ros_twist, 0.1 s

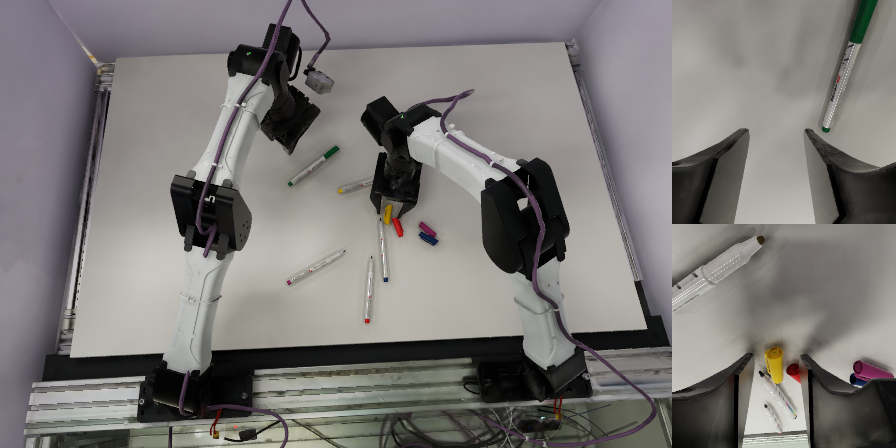R 353 -78 13, -2 0 -100, -26 -97 0, 36. L 492 140 69, 17 -17 -97, -70 -71 0, 48. Camera -9 60 884, 36 -2 -93, -5 -100 1

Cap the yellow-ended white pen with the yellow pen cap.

right_twist: {linear: {x: 0.000, y: 0.000, z: 0.000}, angular: {x: 0.00, y: 0.00, z: 0.00}}
right_gripper: {position: 0.036}
left_twist: {linear: {x: 0.000, y: 0.000, z: 0.000}, angular: {x: 0.00, y: 0.00, z: 0.00}}
left_gripper: {position: 0.048}
